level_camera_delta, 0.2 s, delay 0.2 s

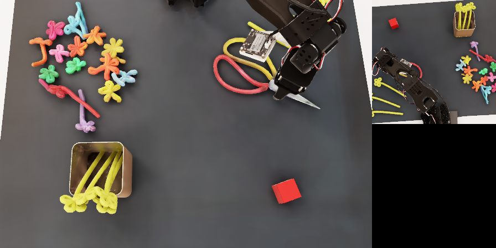R 166 543 198, -1 100 0, 50 1 86, 24. Camera 561, 0 97 24, 100 0 0

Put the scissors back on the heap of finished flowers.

R499507498500501500476
